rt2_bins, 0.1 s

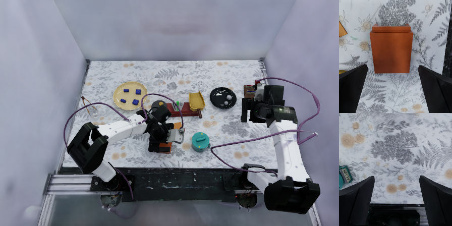R 244 -323 191, 57 0 -82, -2 -100 -1, 72. L 179 86 58, -8 -34 -94, -99 17 2, 82. Camera -174 26 968, 50 1 -87, -1 -100 -2

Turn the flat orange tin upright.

0 128 128 128 128 128 128 58 128 128 128 128 128 128 24
